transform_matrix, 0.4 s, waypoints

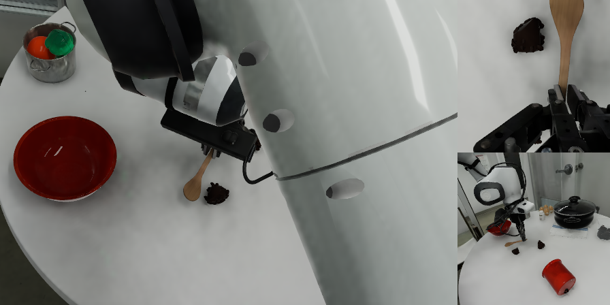R 564 42 47, 0 -1 -100, 49 87 0, 9. Camera 1 197 862, 55 -18 -81, -10 -98 15
matrix: -0.870 0.493 0.002 0.564 0.493 0.870 -0.005 0.042 -0.004 -0.003 -1.000 0.047; gripper: 0.009

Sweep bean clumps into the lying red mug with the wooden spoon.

matrix: -0.929 0.371 0.004 0.558 0.371 0.929 -0.004 0.044 -0.005 -0.002 -1.000 0.020; gripper: 0.000
